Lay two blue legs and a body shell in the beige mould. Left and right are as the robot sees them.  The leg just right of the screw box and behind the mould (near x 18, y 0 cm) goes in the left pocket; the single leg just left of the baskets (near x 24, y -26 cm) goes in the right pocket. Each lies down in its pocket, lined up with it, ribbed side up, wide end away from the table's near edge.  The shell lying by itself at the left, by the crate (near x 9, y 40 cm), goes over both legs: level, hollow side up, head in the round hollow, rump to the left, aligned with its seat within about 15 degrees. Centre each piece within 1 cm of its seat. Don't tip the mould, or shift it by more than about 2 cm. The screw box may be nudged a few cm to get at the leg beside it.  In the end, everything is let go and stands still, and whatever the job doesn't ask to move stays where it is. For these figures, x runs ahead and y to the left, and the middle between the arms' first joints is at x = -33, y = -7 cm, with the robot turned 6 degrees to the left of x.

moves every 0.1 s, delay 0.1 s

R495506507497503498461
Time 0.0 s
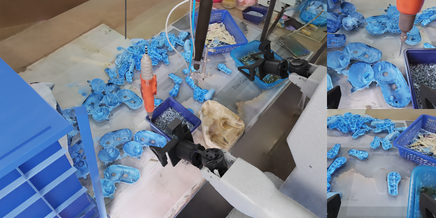C552 R579700467433538564568497573089e689688355 L493701377431537562567501574090e614687274

R488511512494505496461 L501502500
R480515522491508494474 L501502499
R475518526488510493495
R470521531486512492500e439518528
R467522533486512492500e433515533
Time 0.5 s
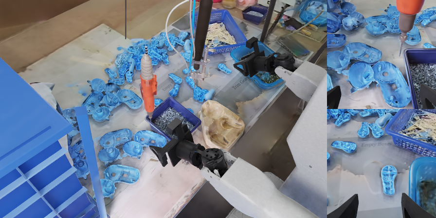C552 R574708476447554565577499564049e675693361 L493701377431537562567501574090e614687274

R469523533486511491500e434511533
R469522531486511491500e432506531
R472517524488509494500e463505543
R476512518491507496500e491504554
R489504512497502497500
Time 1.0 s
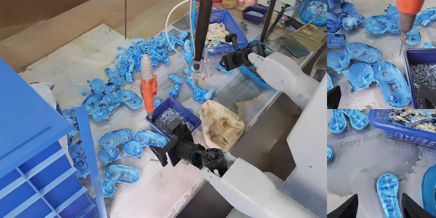C552 R563719488465572560587501549049e652697374 L493701377431537562567501574090e614687274

R501499510
R503502501
R499502496
R498502495
R499502496
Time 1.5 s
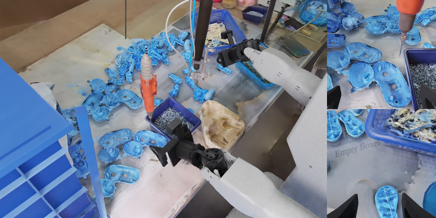C552 R562718493468573560588499548049e654698384 L493701377431537562567501574090e614687274

R499501497
R499500498
hold
hold
hold
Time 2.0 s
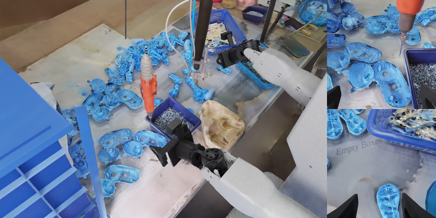C552 R562719492468574560588499548049e654698384 L493701377431537562567501574090e614687274

hold
R499509503
R498517506
R499521508500501499500
R501519510e511500519
R502508509e514500520
R507502512
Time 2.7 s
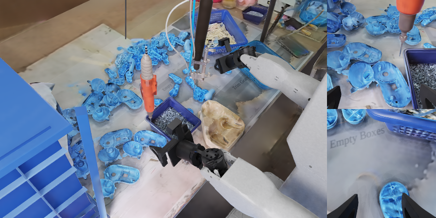C552 R560728491468575558588500548049e656698386 L493701377431537562567501574090e614687274

R512501513
R507501508
R503504504e513499513
R502506503e514498516
R505507506
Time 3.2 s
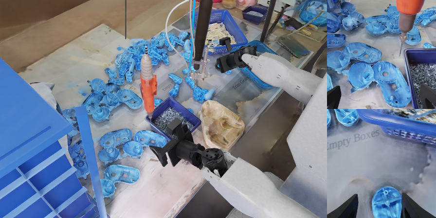C552 R562729494468574559588500548049e660697391 L493701377431537562567501574090e614687274

R504506506
R501505504
R501504502e509498512
R501505502e511498514
R503504504500500499478
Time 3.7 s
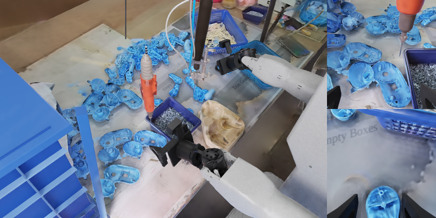C552 R562732494468574559588500548049e663697394 L493701377431537562567501574090e614687274

R505502507501501500478
R504502505501501499487
R503502504500500499492e504499507
R502501504500500499492e503499507
R505501506501501499492
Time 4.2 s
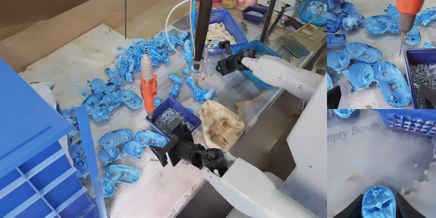C552 R562732494467574559588500548036e665696396 L493701377431537562567501574090e614687274

R503501504
R501501502
R501501502
R501501501
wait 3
R498494498
R496488495
R492477479499498500490
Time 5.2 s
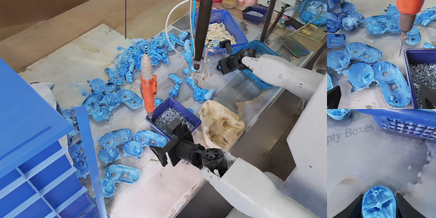C552 R563732495470574560588498547036e667696396 L493701377431537562567501574090e614687274

R490470466499496501490
R490471447499493503490e516500478
R499482437499491502490e528498475
R507487434499490500490
R510486437500491500490
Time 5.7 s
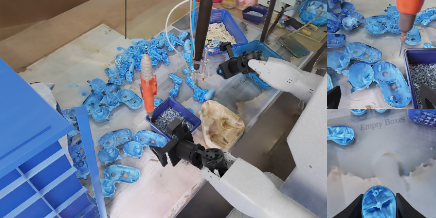C552 R560722475463574556583500555036e671696389 L493701377431537562567501574090e614687274

R508483440501491500490
R505483438500490501490
R503487438500488501490
R502489439500487500490
R499493439500485500490
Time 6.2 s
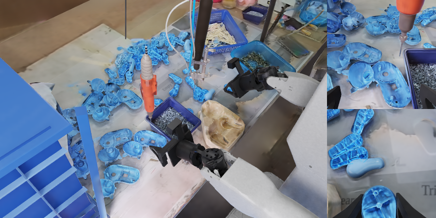C552 R561716444454574549572499569036e685693379 L493701377431537562567501574090e614687274

R495495440501484501490
R493498446501484501490
R497498473500491501490e512496518 Le500500500
R496497476500492501490
R496495487501495501490e505498521 Le500500500
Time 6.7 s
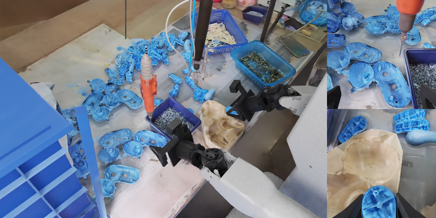C552 R559717418444575536554500584036e695690382 L493701377431537562567501574090e614687274

R496493494501497501490e502499521 Le500500500
R498494503e501499521 Le500500500
R496494497501497502490
R496495495501497502490e501499516 Le500500500
R497495494e500499516 Le500500500
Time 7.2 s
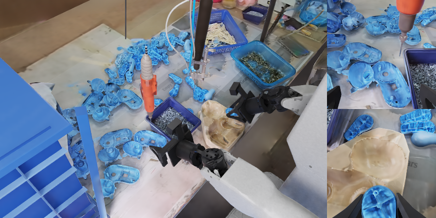C552 R558717415443574535550498587036e697689391 L493701377431537562567501574090e614687274

R498495499e499498519 Le500500500
R495494495500497501490
R495495494500497501490
R497495496
R498495498
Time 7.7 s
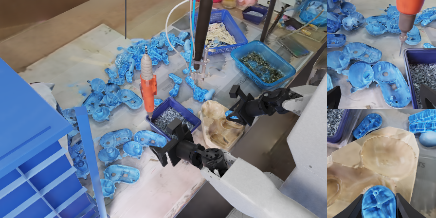C552 R558717413442574533547498588036e697689396 L493701377431537562567501574090e614687274

R498496498
R498495498
R498495498
R498496498
R499499499
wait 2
Re500499508 Le500500500
Re500498515 Le500500500
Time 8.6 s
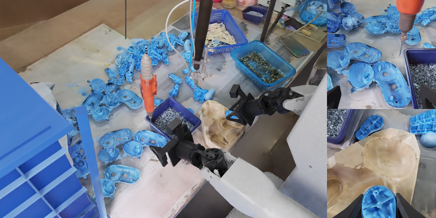C552 R557716412441574532547499588036e697688397 L493701377431537562567501574090e614687274

R500504499497504502490
R501504502497505502490e501499501 Le500500500
R502505497498502500490e501498508 Le500500500
R501507494495504501490
R500506496496503501490e500499506 Le500500500
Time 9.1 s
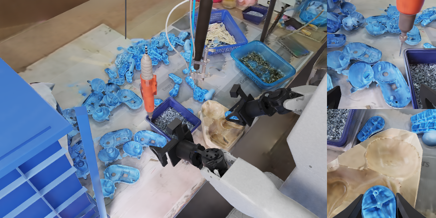C552 R556716410439573530550505587036e697688399 L493701377431537562567501574090e614687274

R502508498496505500490
R502506498497503500490e500499508 Le500500500
R501506496497503500490
R501505497e500499505 Le500500500
R501507500499503500490e500500500
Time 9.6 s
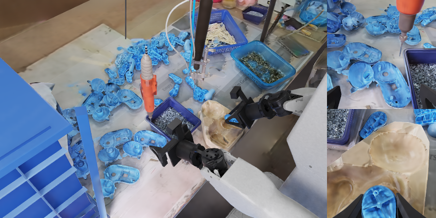C552 R557718410440574531554510583036e697688400 L493701377431537562567501574090e614687274

R501508500498504500490
R502511499498505500490
R502508497498503500490e499500502 Le500500500
R502509495498503499490
R501508498499504499490
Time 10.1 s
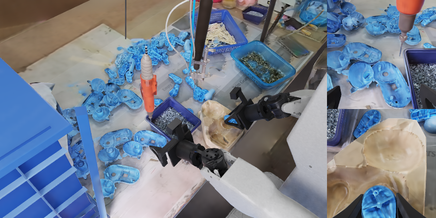C552 R557720410441574532559512580036e697688399 L493701377431537562567501574090e614687274

R501506499499503500490
R500503497
R501502498
R501502498
R501502498
R501502498
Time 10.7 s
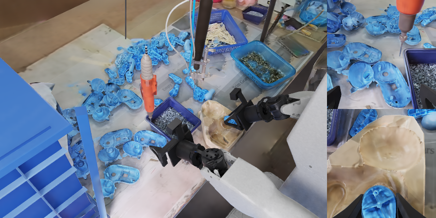C552 R557721411442574534561512579036e696688399 L493701377431537562567501574090e614687274

R500501498
R500501499
hold
hold
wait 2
R501501500500500499514
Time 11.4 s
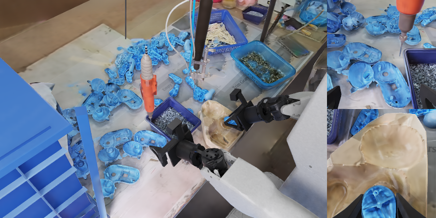C552 R557722410442574533561512579036e696688399 L493701377431537562567501574090e614687274

R500500500500500500507
hold
hold
hold
hold
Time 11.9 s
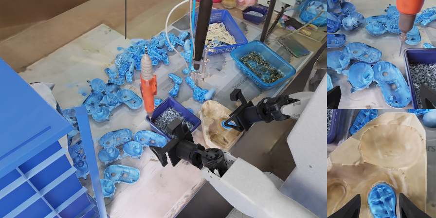C552 R557722410442574534561512578043e696688399 L493701377431537562567501574090e614687274

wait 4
R499492501500496500500
R499484501500492500500
R497476505501485499500
R494469510503480499500e499493534
R492477518506475498500e495486556
R491487523507472497500
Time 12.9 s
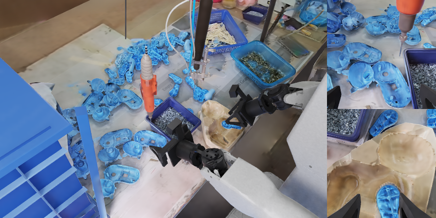C552 R555713410437576517538511592043e696685412 L493701377431537562567501574090e614687274

R491493528509468496460e485463599
R490495533511465495460e479451607
R489497533512461495472e473440611
R487498537515456495492e467429615
R486498541517450496500e462419615
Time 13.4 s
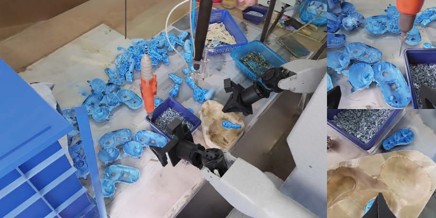C552 R551711413435576500504503600000e691676437 L493701377431537562567501574090e614687274

R486499545520445496500e457412614
R485501549523439498500e454407610
R485502552526434499500e451405605
R484504556528429500500e448405598
R483506559531423500500e444407592
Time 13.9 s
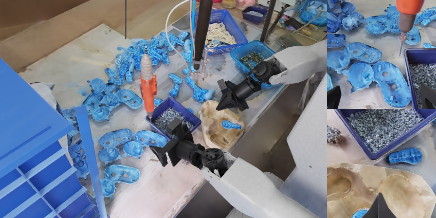C552 R546710414434575489477495597000e684667453 L493701377431537562567501574090e614687274

R478510561529418498500e430412585
R474513563528413494500e414417577
R469517561523414487500e397426567
R470518561520420484500e396433558
R466520561516422479500e381440547
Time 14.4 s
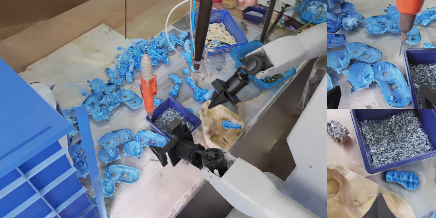C552 R538711417438573471444485582000e672657466 L493701377431537562567501574090e614687274

R466518559514428476500e380447538
R463517556510434471500e370454527
R468514554509443472500e381459520
R466511551506451470500e378464509
R469505546505461473500e392469503
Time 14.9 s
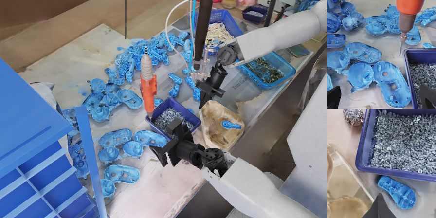C552 R530717421463579451415493553000e653650472 L493701377431537562567501574090e614687274

R469505538504470476500e405478495
R469506527502479481500e420487488
R476504515501488489500e447493489
R485502505501494495500e471497492
R495501499
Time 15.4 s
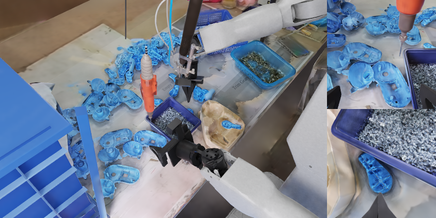C552 R521720432499585447404515525000e626645471 L493701377431537562567501574090e614687274

hold
hold
hold
hold
hold
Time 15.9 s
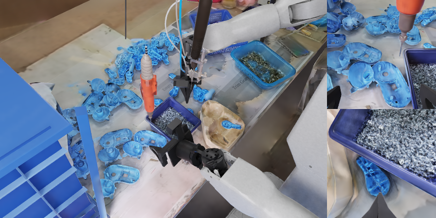C552 R520720431501585447404515523000e624644470 L493701377431537562567501574090e614687274

hold
hold
hold
hold
hold
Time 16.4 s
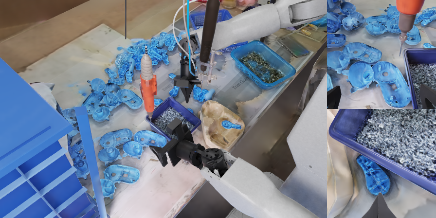C552 R520721431501585447404515523000e624644470 L493701377431537562567501574090e614687274

hold
hold
hold
hold
hold
